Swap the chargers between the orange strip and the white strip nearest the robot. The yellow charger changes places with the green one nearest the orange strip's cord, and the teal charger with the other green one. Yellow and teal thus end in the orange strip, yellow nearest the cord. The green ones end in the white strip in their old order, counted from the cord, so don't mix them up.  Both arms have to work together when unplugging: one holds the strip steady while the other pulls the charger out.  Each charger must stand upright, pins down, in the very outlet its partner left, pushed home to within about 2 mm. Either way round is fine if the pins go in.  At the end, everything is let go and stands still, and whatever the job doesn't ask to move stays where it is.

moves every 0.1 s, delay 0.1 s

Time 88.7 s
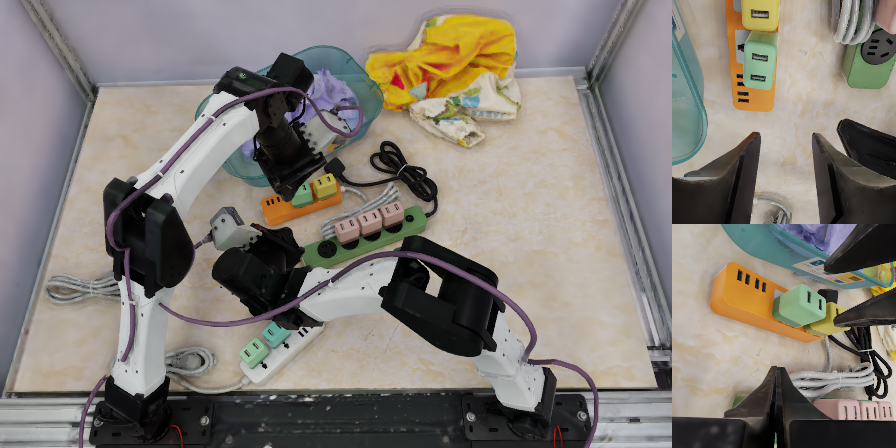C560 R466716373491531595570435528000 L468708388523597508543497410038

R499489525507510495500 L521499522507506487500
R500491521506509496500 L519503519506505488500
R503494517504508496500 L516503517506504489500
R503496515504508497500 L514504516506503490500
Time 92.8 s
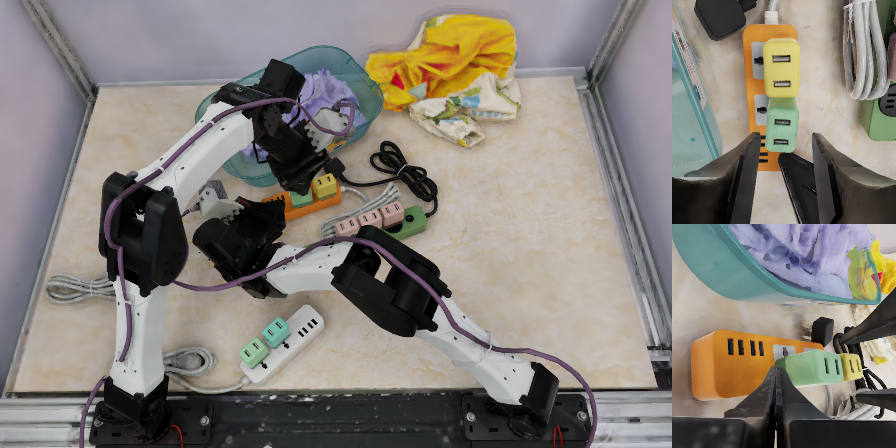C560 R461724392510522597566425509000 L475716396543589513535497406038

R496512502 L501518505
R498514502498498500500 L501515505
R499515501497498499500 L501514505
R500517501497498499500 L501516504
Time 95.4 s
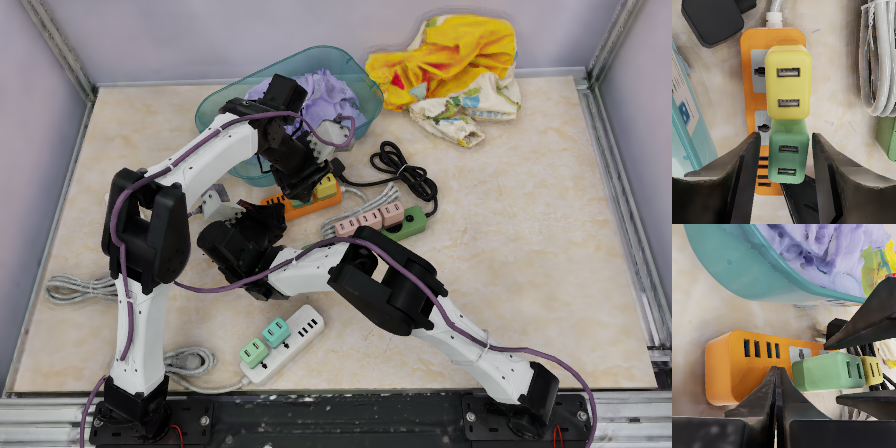C560 R461728393508522597567427511000 L475724397543589514534498406038

R505514499497498497500 L500499500500500500463
R505514499497499496500 L500499500500500500467
R505513498496499495500 L500499501501500500474
R504513498496499495500 L500499501501500500474
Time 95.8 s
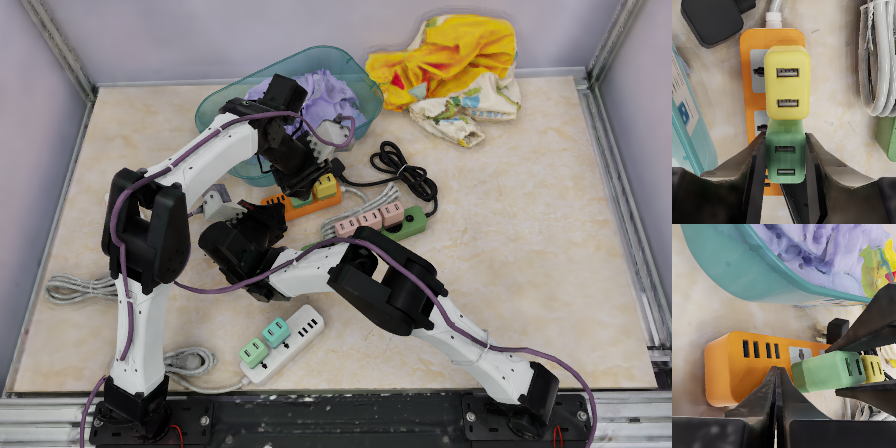C560 R461728393508521597569428510000 L475724397543589513534498406027

R504513499496499495500 L500499500501500500474
R504513499496499495500 L498499499499499504490
R504513499496499495500 L497500497497499507490
R504513499496499495500 L497499498496499510490
R504513499496499495500 L498498498495499512490
R504513499496499495500 L499496498495499512490
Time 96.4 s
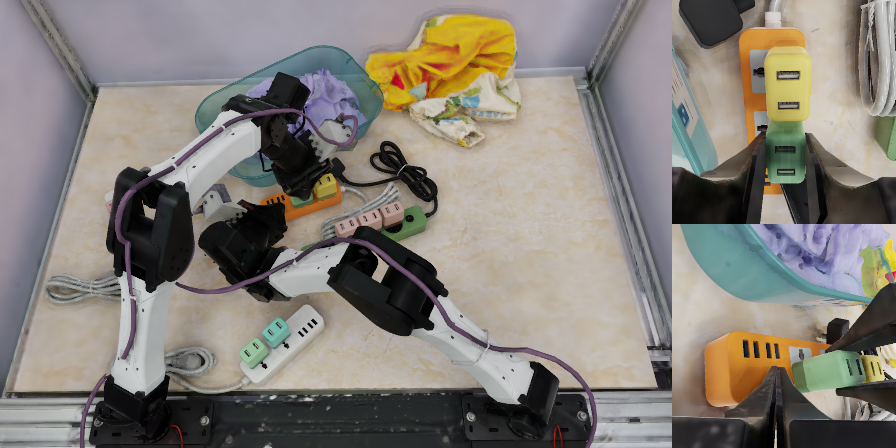C560 R461728393508521597569428510000 L476724397540591511534497406026

R504513499496499495500 L500494499496499511490
R504513499496499495500 L500489500498499508490
R504513499496499495500 L500485500500499505490
R504513499496499495500 L499477499501499501490
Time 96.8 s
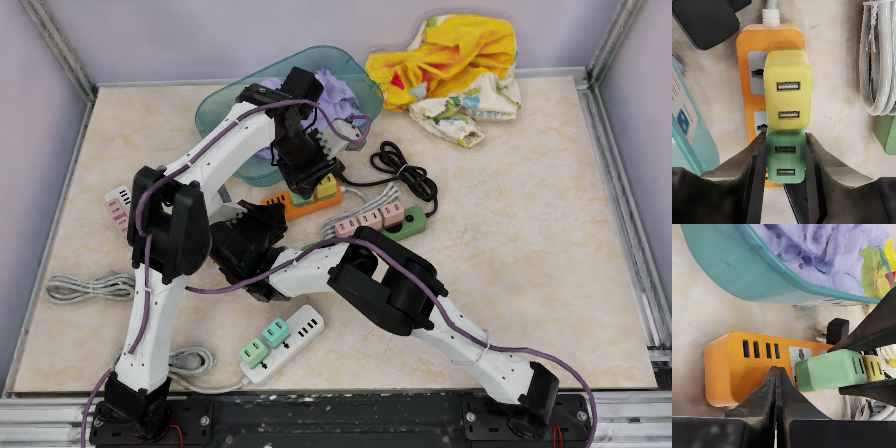C560 R461728393508521597569428510000 L476724398533594507534495406026

R504513498496498495500 L499470498502499498490
R504513499496499495500 L499470498503499498490
R504513499496499495500 L499464500504499497490
R505514498496499494500 L499460500504499497490
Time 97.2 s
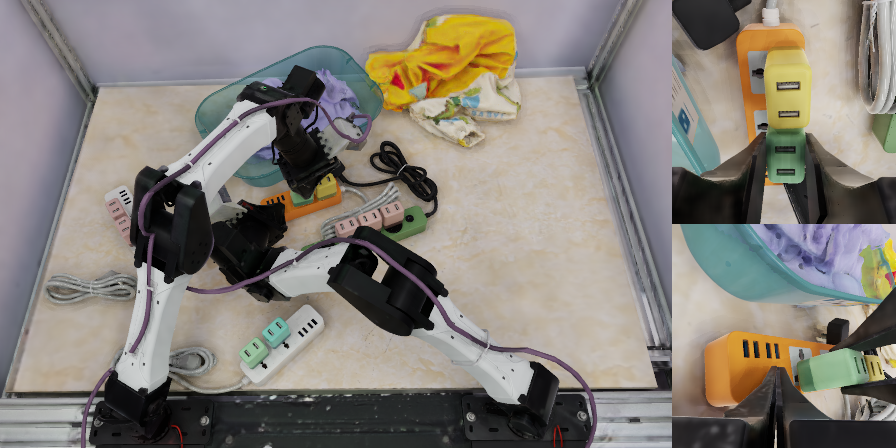C560 R461728393508521597569428510000 L476724398532594507534495406026

R505513498496499494500 L498461499504499497490
R504513498496498495500 L499463498503499496490
R505514498496498494500 L498466497503499496490
R505514498496499494500 L499466497503499496490
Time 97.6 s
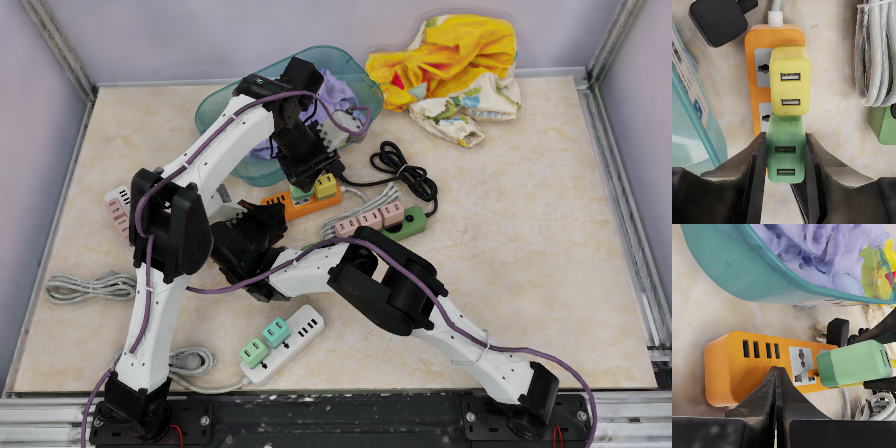C560 R461728393508521597569428510000 L477719398533594508534496406026

R505514498496499494500 L499465497503499496490
R505514498495499494500 L499464498504499495490
R505514498496499494500 L499466498503499495490
R504513499496499494500 L499470497503499496490
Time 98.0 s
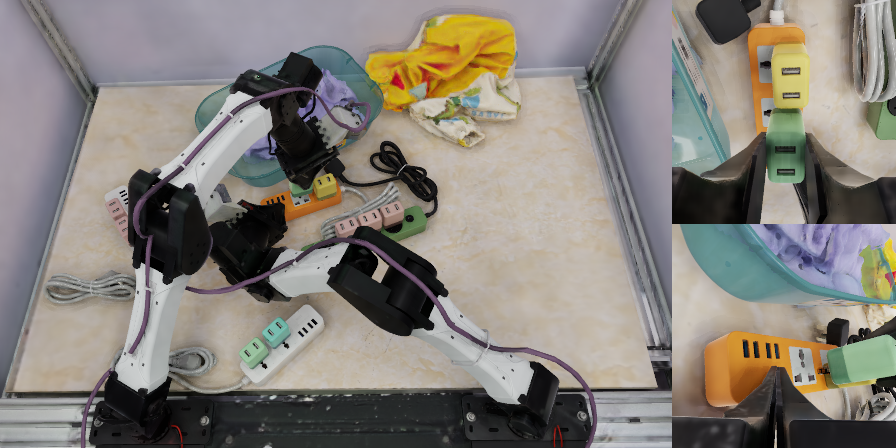C560 R461728393508521597569428510000 L476716398534594509534497406026

R504513499496499495500 L499473497502499496490
R504513499496499495500 L500475497502499496490
R504513499496499495500 L500475497502499496490
R504513499496499494500 L500475497502499496490
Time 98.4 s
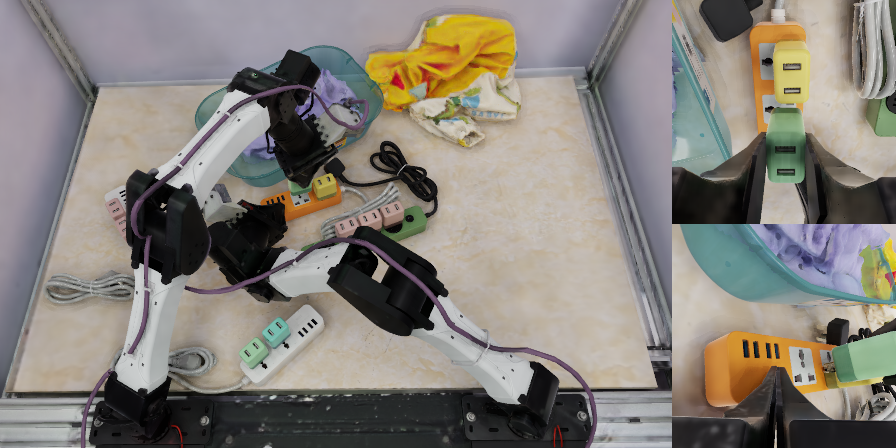C560 R461728393508521597569428510000 L476715398534594509534497406026

R504513499496499495500 L501477498503500497490
R504513499496499495500 L501483498502500497490
R504513499496499495500 L501492498
R504513499496499495500 L501502498
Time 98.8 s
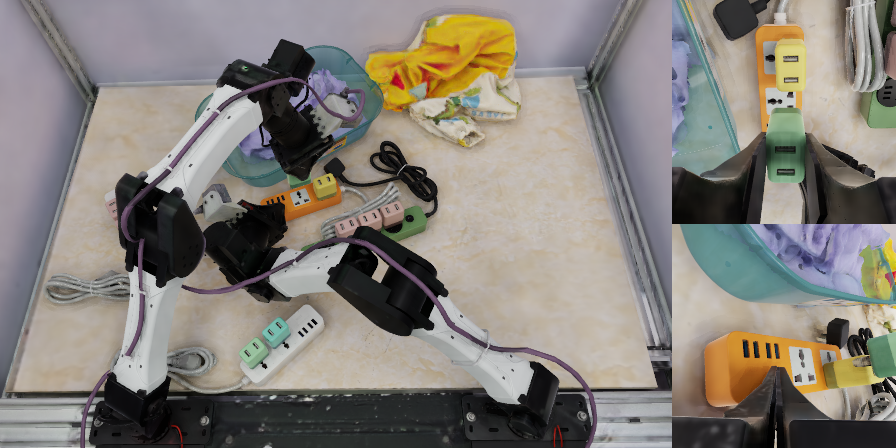C560 R461728393508521597569428510000 L476707398538592513534499406026

R504513498496499495500 L500508499
R504513499496499495500 L500508500
R504513499496499495500 L500508501
R504513499496499495500 L500508500
R504513499496499495500 L500508501
R504513499496499495500 L500508500
R504513498496499495500 L500508501
R504513499496499495500 L500507500
R502492499498499497500 L498486500502499494490
R500472500500500500500 L495464500505498486490
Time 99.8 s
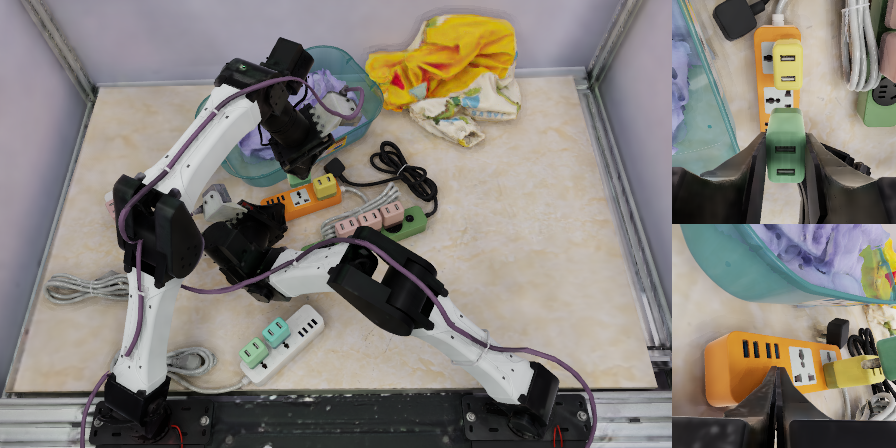C560 R461728393508521597569428510000 L476707398538592512534498406026

R501450495 L489448498508497479490
R502429490 L485428499513496474490
R502429477499496505500 L485425498518497472490
R499431480501497509500 L495440500516499478490
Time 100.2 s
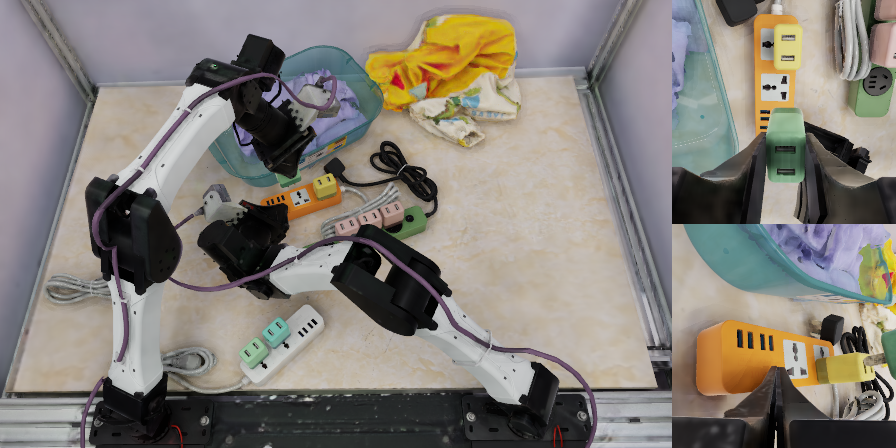C560 R462727392509525597564424514000 L471703396547588512538493408026

R498440470501493513500 L496457498514501480490
R493451467501492514500 L498470501511501483490
R496462458498491514500 L492480495510501482490
R494459455498492517500 L486476493513500481490
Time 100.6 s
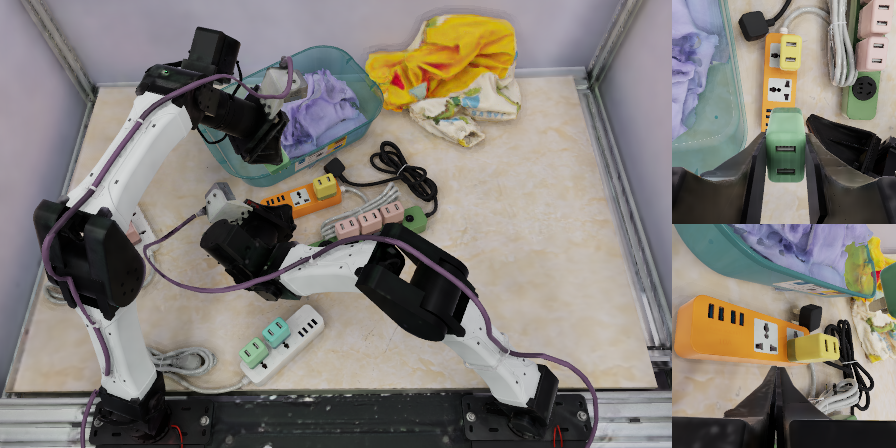C560 R466718386504529596565426519000 L467690395562575523540495408026

R495454453498493520500 L483470492516499479490
R501451454497495523500 L486471488519499478490
R506452455496496524500 L490477486520500478490
R510455459495497524500 L493484484518501479490
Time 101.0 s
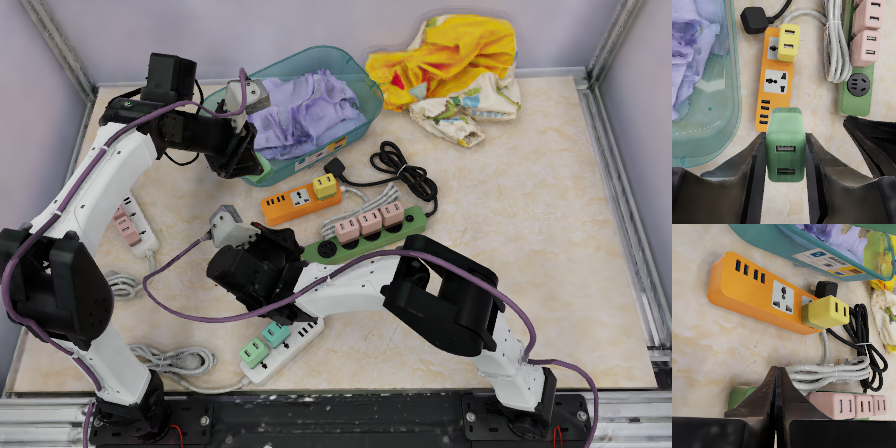C560 R468716370493536593569435531000 L458691390572563530544492411026

R514459465495497524500 L497492483518501480490
R517462470494497524500 L499497481519500480490
R519465473493498523500 L501503477519500481490
R518465478493498523500 L504505478519500482490
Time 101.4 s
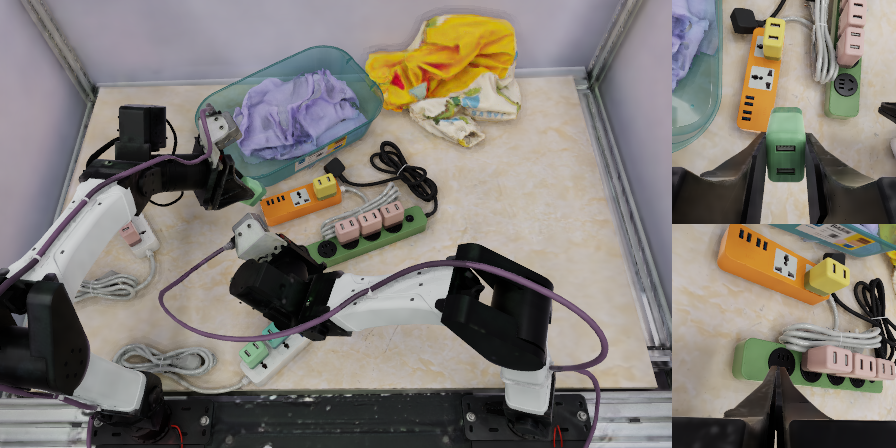C560 R475712360485542589577449538000 L454697380580548536546491412026

R516465482494498523500 L506504483521499483490
R517468484494498522500 L507506485520499484490
R511471489496499518500 L506499492518499487490
R509472492495499518500 L505499498518499488490
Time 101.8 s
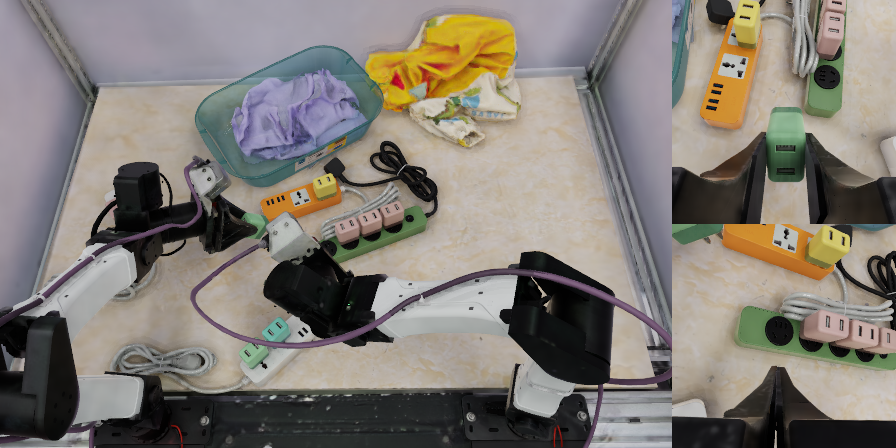C560 R483709353476547585583464543000 L454708370584535542547489413026

R511472495495499519500 L505503502520498489490
R516474496494500519500 L504515498519498488490
R512472497496500517500 L503513499515498491490
R508470497496499519500 L503507504515499493490
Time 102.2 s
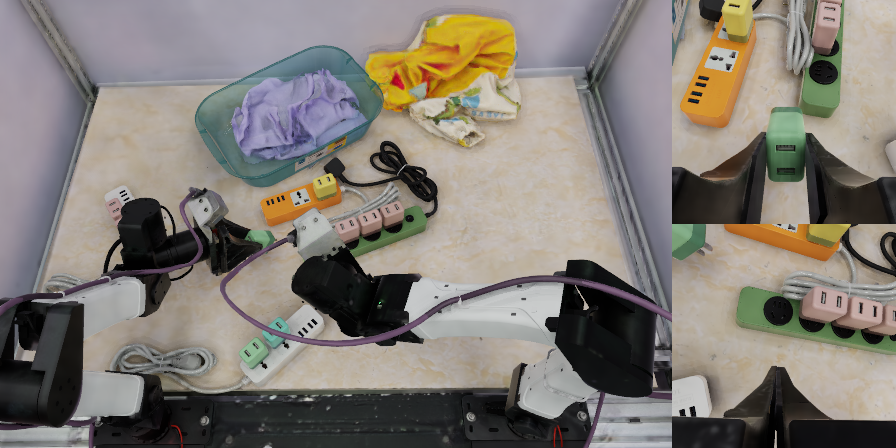C560 R489708351471551581586477546000 L455717366586524545549490413026

R506474496495499519500 L502496511517499496490
R509477496494499519500 L502500511516500497490
R504474498497500517500 L501501506512500498490
R499473498497499517500 L501499505511500498490
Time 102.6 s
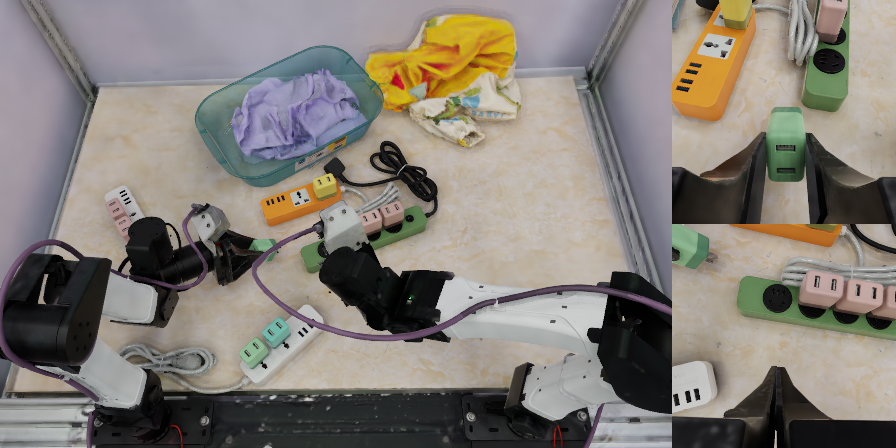C560 R493707349466554577588489547000 L456723367586519547549492413026

R498475497497499516500 L501496504511500499490
R499477498497499516500 L501498504509500499490
R499476498498500515500 L500501502507500499490
R497474499499500515500 L500499502507500499490
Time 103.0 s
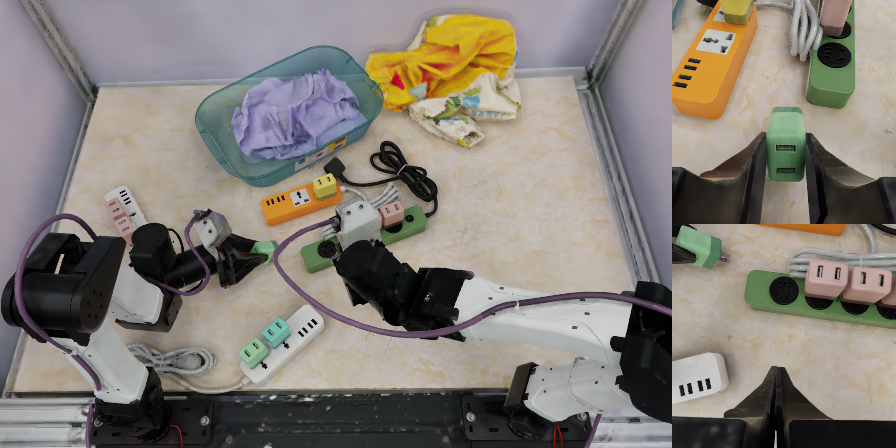C560 R495706348460556573588501547000 L456726368586517548549494413027

R495474501501500512500 L500499502507500500490
R495475502502500510500 L500499502507500500490
R495476503504500508500 L500500502507500500490
R495476504504500508500 L500499501506500500490
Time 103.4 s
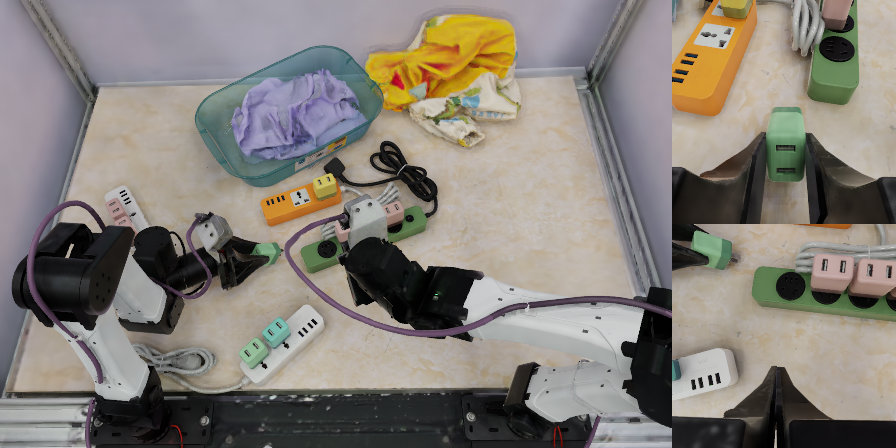C560 R495706347457557570588509547000 L456728368586516548549495413027

R496475505505500507500 L499498501505499500490
R496476505505501507500 L499499500503499500490
R496481504504500505500 L499499500503499500490
R495486504503500504500 L499499500
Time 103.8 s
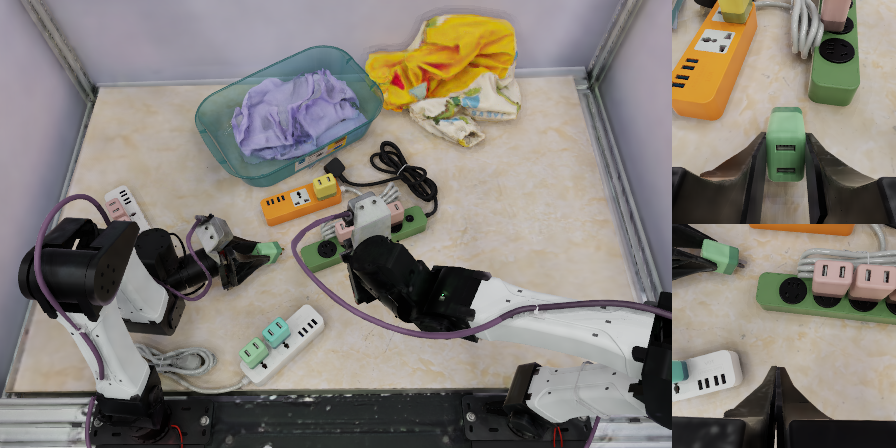C560 R495703347455554571587511547000 L456728368587514547548497412027

R495490504503500503500 L498498500
R495491504502500502500 L498498500
R496492503 L499499501
R497494503 L499499501
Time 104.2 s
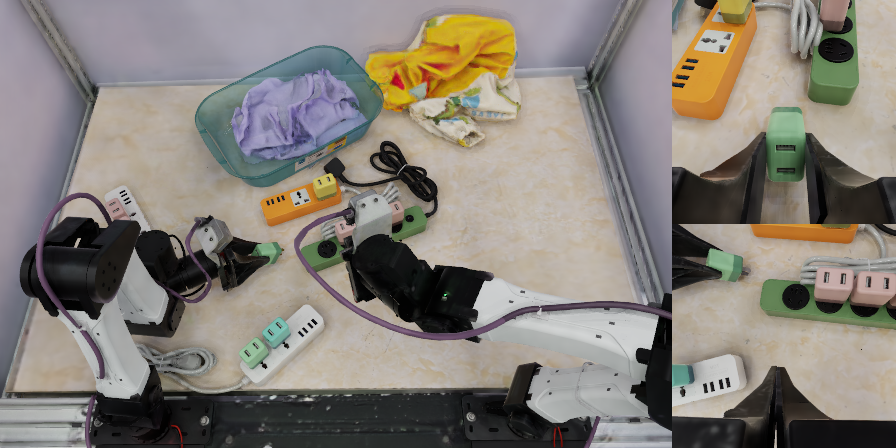C560 R495702347454552571587513547000 L456728368587513548548498412027

R498496502 L499499502
L499499502
L500499502
R501502500 L500499502
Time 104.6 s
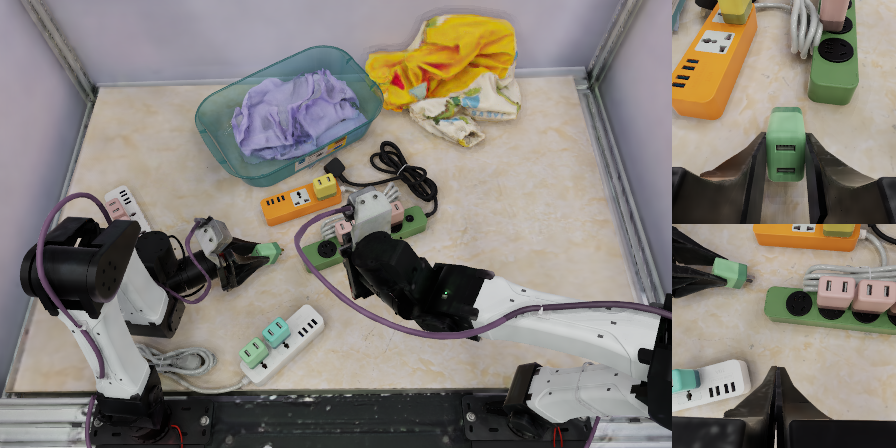C560 R494700348453551572587514547000 L456728368587513548549498413027

R501503500
R501502500
R501502500
hold
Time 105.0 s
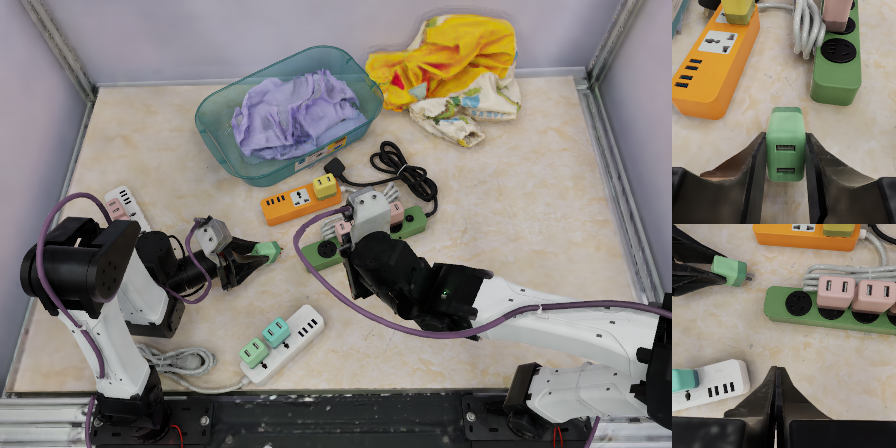C560 R494700348453551572587513548000 L456728368586513549549499413027

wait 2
L500499500500500500516
L500499500500500500516
L500499500500500500515
hold
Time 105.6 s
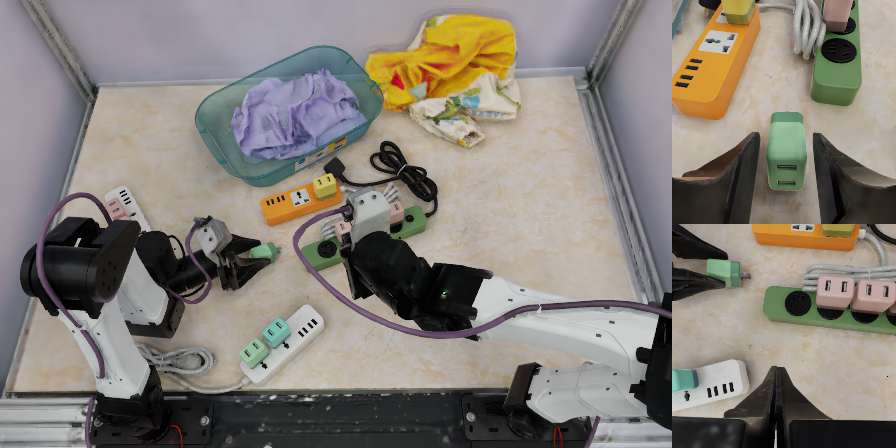C560 R494700348453551572587513547000 L456728368586513549549499413040

hold
hold
hold
L500485500499500502500
L500471499498499504500
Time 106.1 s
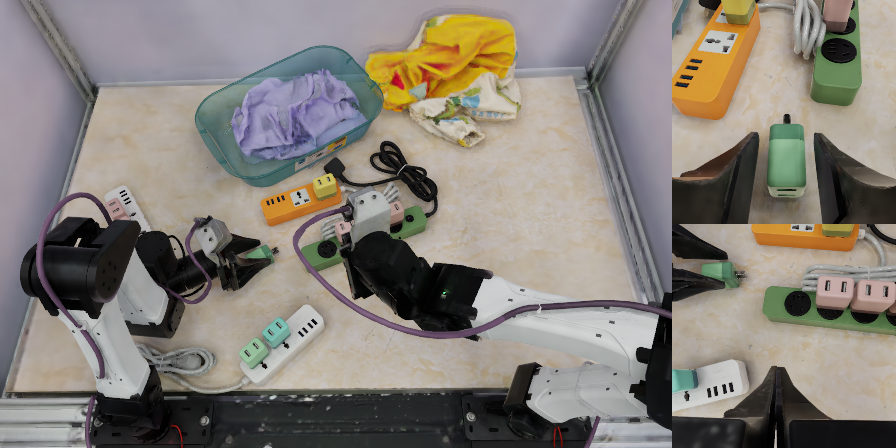C560 R494700348453551572587513547000 L456728368586513549549499413041

L501469496494498510500
L502481493489497515500
L504505486480497520500
L502523479473495524500
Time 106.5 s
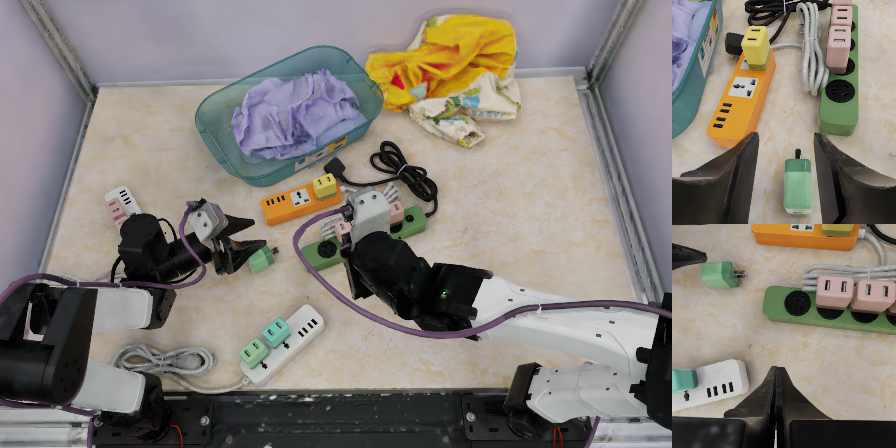C560 R494700348453551572587513547000 L457711369585514551551508414041

R499502498497500506500 L499527473471494526500
R497504496493500513500 L498520470473494527500
R495507493489500519500 L498513468475493527500
R492510489487499523500 L497511466476493527500
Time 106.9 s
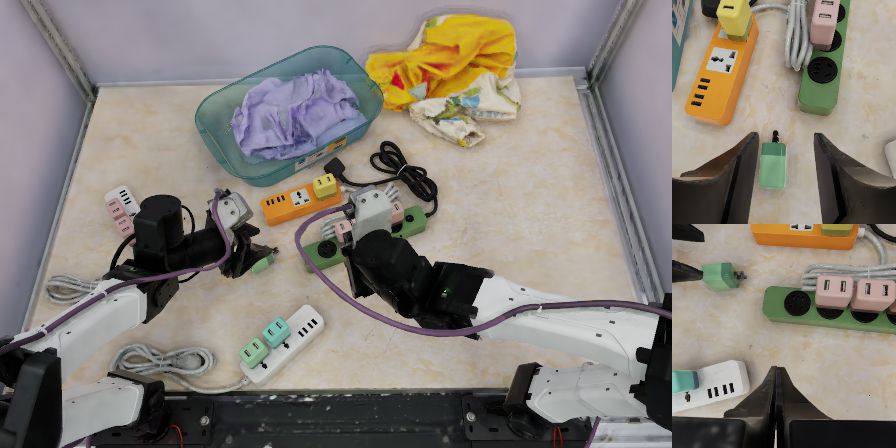C560 R494700348453551572587516546000 L459711364577540549553503415041

R488514483486498525500 L497508461477492526500
R483515480485497527500 L496505458478491526500
R480517477485497528500 L497502454478490525505
R478516477485497528500 L497498452479489524505
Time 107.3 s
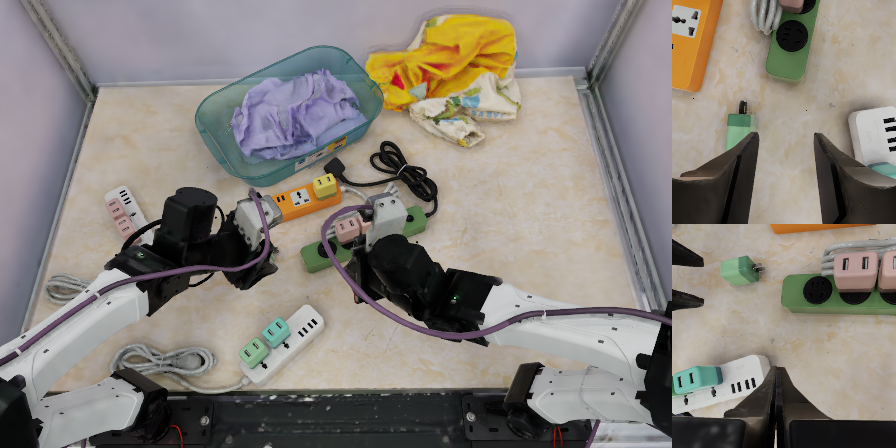C560 R493705345444550566583537542000 L463710354564564543554501416042

R481509481489497523500 L493500464484489519500
R480507481491497522500 L492503465485488517500
R480508481492496520500 L492506468486488516500
R482513479491496518500 L497504467487490515500
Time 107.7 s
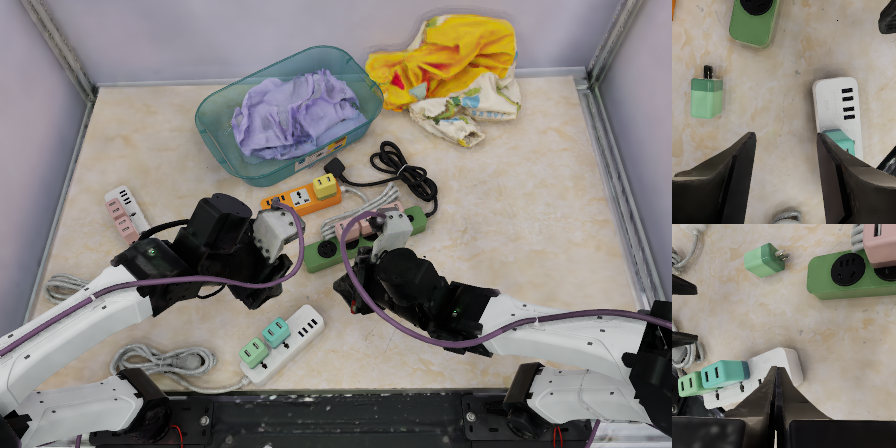C560 R489709342436545562575555537000 L464708343551578537559500419045

R484513479492495515500 L500500471490491512500
R487505482494496513500 L496500482493492509500
R487504485496496511500 L495505486494492507500
R488506486496496509500 L496507489495493506500
